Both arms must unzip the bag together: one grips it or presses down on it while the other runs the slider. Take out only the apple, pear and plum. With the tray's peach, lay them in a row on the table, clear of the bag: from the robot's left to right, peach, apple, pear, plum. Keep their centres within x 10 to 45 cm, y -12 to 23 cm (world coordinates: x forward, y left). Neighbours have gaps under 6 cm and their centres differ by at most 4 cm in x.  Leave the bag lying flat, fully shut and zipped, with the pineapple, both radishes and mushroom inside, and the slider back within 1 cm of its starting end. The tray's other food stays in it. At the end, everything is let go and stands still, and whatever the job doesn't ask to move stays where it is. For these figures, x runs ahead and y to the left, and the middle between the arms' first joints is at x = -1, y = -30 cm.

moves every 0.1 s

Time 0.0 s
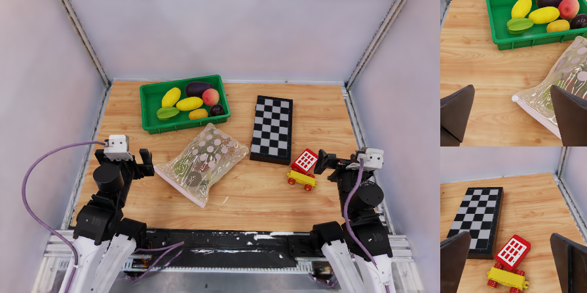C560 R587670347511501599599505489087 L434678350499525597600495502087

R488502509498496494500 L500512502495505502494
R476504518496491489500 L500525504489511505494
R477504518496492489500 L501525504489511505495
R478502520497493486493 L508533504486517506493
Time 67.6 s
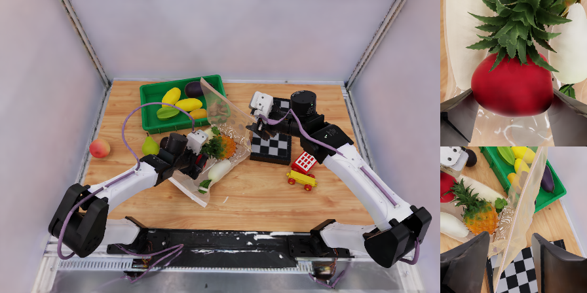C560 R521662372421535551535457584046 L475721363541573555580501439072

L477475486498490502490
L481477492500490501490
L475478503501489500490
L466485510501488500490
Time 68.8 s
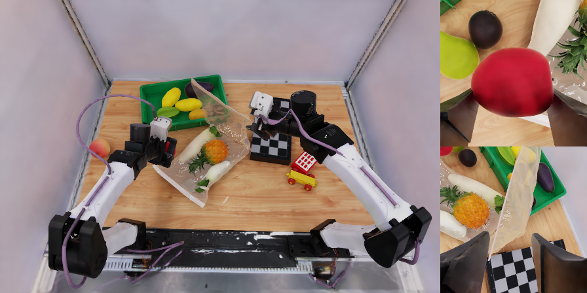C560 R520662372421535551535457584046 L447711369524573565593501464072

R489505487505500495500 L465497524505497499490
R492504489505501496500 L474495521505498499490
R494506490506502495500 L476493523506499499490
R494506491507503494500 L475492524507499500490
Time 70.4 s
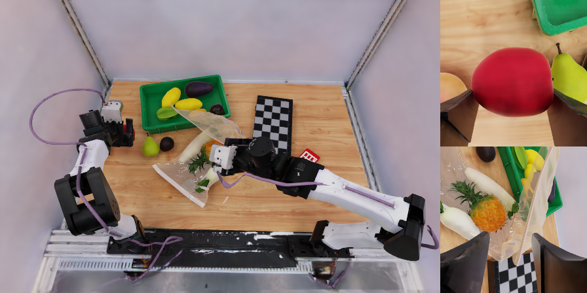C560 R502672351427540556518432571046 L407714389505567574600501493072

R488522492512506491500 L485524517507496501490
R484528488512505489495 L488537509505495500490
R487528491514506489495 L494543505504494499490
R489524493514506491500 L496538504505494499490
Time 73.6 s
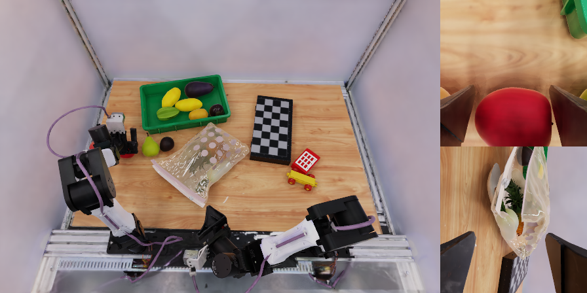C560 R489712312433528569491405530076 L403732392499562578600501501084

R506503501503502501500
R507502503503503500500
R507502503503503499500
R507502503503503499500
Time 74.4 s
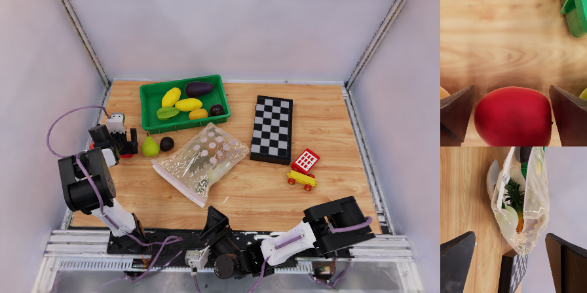C560 R490713312434526571492404528076 L403733392499563578600501501084

hold
hold
hold
hold
R492507509502500503500 L500485496
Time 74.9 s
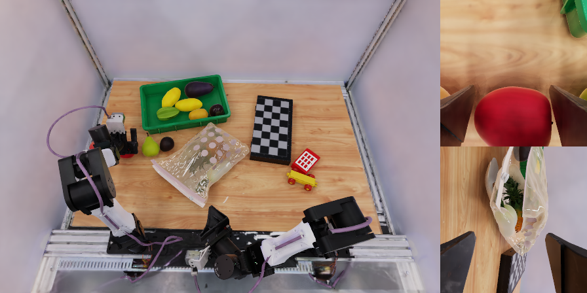C560 R490713312435525571492404527076 L403733392499563578600501501084

R485513519505500505500 L500471492
R485513519505500505500 L500469493
R482507521503500505500 L504459491501502501500
R477495517501498508500 L507458488500504501500
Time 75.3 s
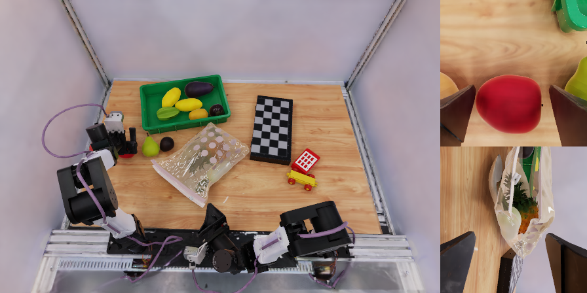C560 R489719318437522574491403521076 L405726388500564577600500500084

R476492512499497508500 L507465489500504501500
R475494512499496506500 L516468485500507502490
R474493511498496505500 L525476481498510502490
R472493512498496505500 L533480475496513502493
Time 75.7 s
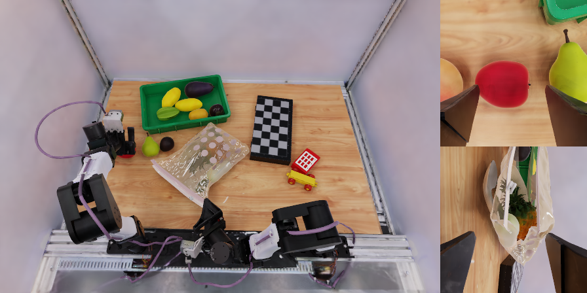C560 R485719322437519575494402520076 L409718383501565576600501497075

R476494509498496504500 L538482472495515502492
R481495504498496504500 L538485468495515502492
R485495500498496503500 L538490466493514502494
R486495499498496504489 L538493463493514501492
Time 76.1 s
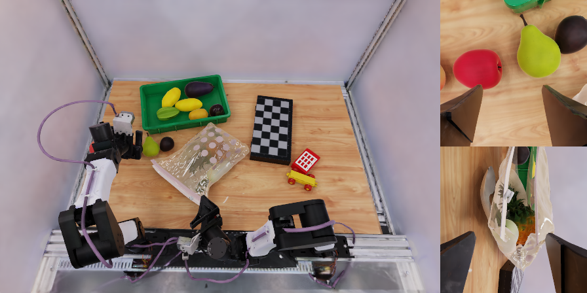C560 R483719324436519574494402520075 L420712375510567574599504484067

R487497499498496503489 L538496462492514501492
R487497499498496503492 L536497461491513502494
R489499500499497503485 L535499461491513502494
R491499501499498503485 L533501460491512503494
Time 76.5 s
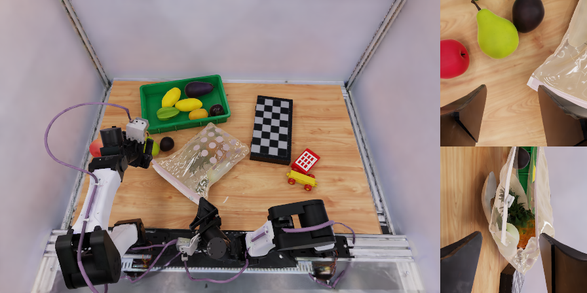C560 R482720323434519573495402521057 L432709365520571568595503470057

R492500501499499502489 L531502460492511503500
R492500501499499502481 L530505460492510504500
R492501500499499503482 L529508460492508503500
R492503500499499503487 L527509460492506503500
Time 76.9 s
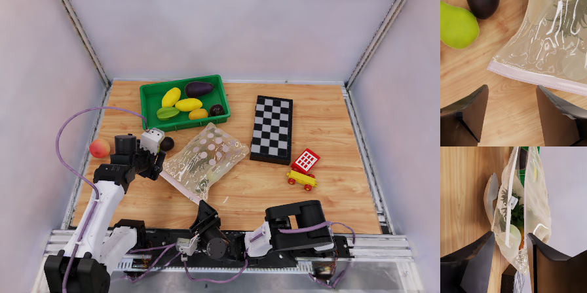C560 R481721323434519573495402521034 L444709354527574561589504455055

R492504499499499502480 L525511460492505502500
R492503499499499502481 L524511461492504502500
R492502498499499503487 L524512462492504503500
R492500498499499503500 L514510474494500502500
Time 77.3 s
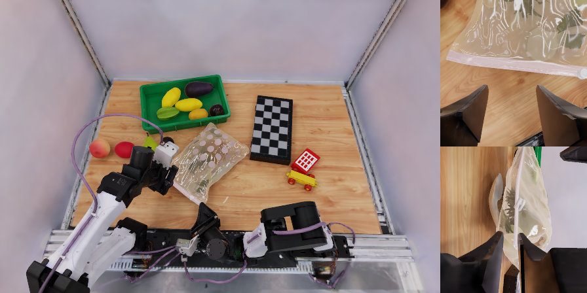C560 R481723323434519573495402521015 L454711342534577554583503444055

R493499498499499503486 L513510476494500503500
R494498499499499502486 L514510476495499502500
R495500499499499501492 L520511472495502503500
R496503499 L515510477496501502500
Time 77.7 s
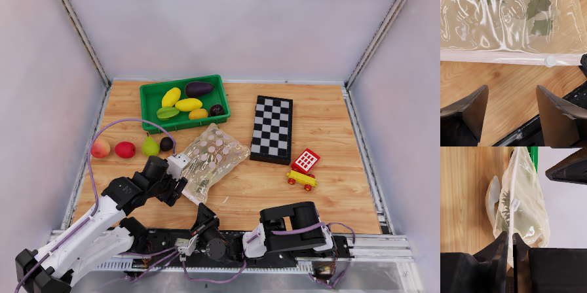C560 R480721323434517574498402520004 L462713334537580547578501437055

R496503498 L510510485497497502473
R496503498 L508511492498495501473
R496503498 L510511493499496501481
R497503499 L511510495499497501500
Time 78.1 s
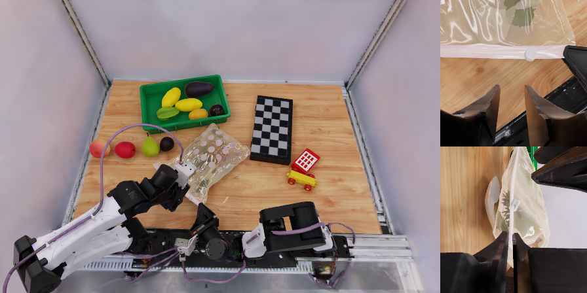C560 R480721323435517574498402520004 L465717328536582543577500436028

R498503499 L510507499501496500500
R498503499 L509504502502496499500
R498503499 L509504502502496499500
R499503499 L509503502502497499500
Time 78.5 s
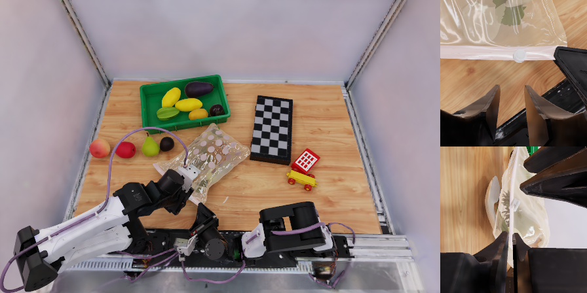C560 R480721323435517574498402520004 L467719327536583543577500436028

R499503499 L509503502501497500500
R499503499 L508503502
R499503499 L506502503502497499500
R499503499 L504500505502497499500
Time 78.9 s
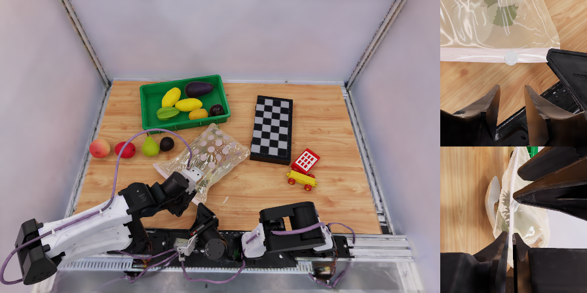C560 R480721323435517574498402520004 L469720326535584542577499436028

R499502499 L502499505503497499500
R499502499 L502498506502498499500
R499502499 L502498506503498499500
R499502499 L502498505502498499500
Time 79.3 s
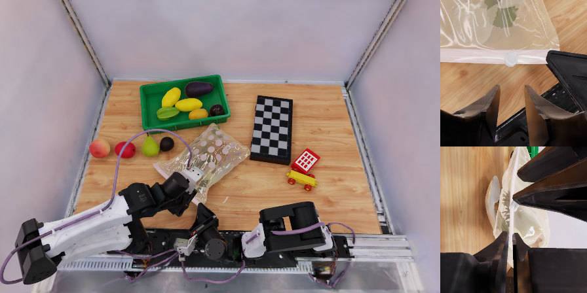C560 R480721323435517574498402520004 L470720326535583543577499437028

R499502499 L502498504
R499502499 L500499503
R499502499 L500500502
R499502499
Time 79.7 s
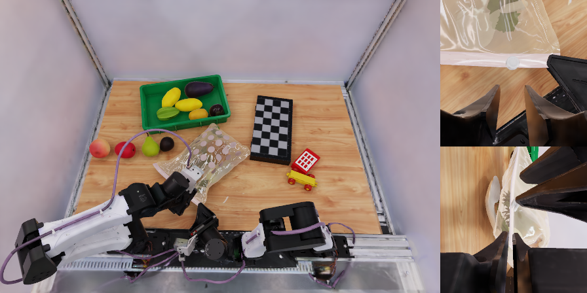C560 R480721323435517574498402520004 L470720327536582544578500438028

R499502499
R499502499
R499502499
R499502499 L500508501500502501500
R499502499 L501513501500503501500
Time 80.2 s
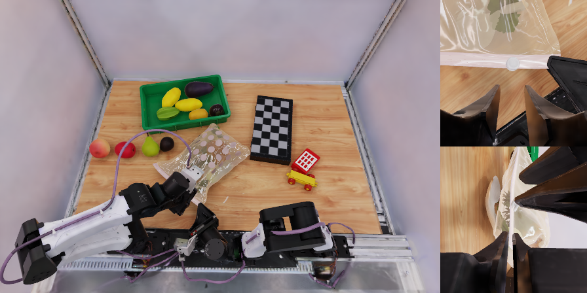C560 R480721323435517574498402520004 L470721327535582544578500438028

R499502499 L502517502500504501500
R499502499 L503511502500504500500
R499502499 L505507504501504499500
R499502499 L506504504501504498500
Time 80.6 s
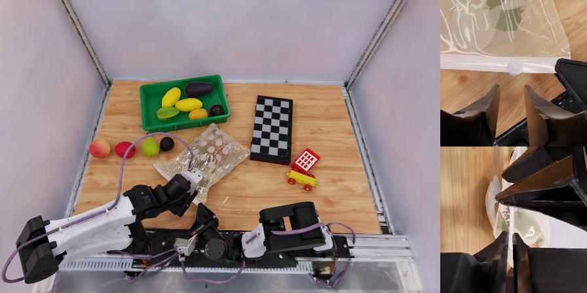C560 R480721323435517574498402521004 L470725328534583544578501438028

R499502499 L506506504501504499500
R499502499 L505506503500503499500
R499502499 L506504504500504499500
R499502499 L507502505500503499500
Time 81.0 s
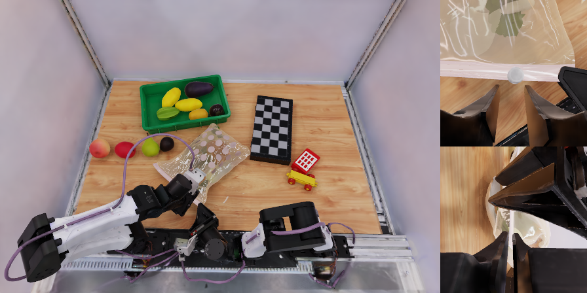C560 R480721323435517574498402521004 L470727329534583544578502438028

R499502499 L507500504500504499500
R499502499 L506499502500504499500
R499502499 L505497501500504498500
R499502499 L504497501500503498500
